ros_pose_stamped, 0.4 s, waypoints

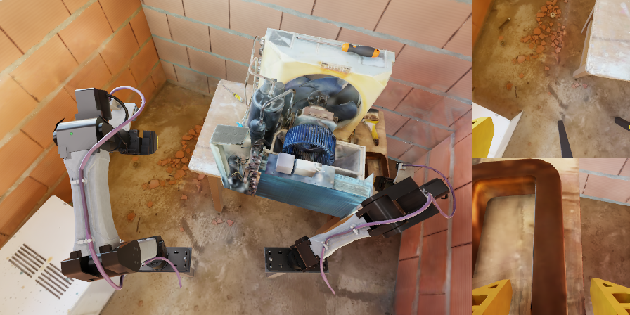R 281 -604 26, 73 -9 -68, -15 -99 -2, 52. L 276 265 306, 49 -3 -87, -5 -100 0, 93. Camera -100 -20 916, 47 -1 -88, 0 -100 1
right_pose: {position: {x: 0.2812, y: -0.6045, z: 0.0257}, orientation: {x: 0.913, y: -0.071, z: 0.400, w: 0.020}}
right_gripper: {position: 0.0523}
left_pose: {position: {x: 0.2758, y: 0.2648, z: 0.3060}, orientation: {x: 0.967, y: -0.022, z: 0.252, w: 0.007}}
left_gripper: {position: 0.0930}

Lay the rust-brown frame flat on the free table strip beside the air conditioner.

right_pose: {position: {x: 0.2850, y: -0.6053, z: 0.0196}, orientation: {x: 0.916, y: -0.073, z: 0.394, w: 0.022}}
right_gripper: {position: 0.0518}
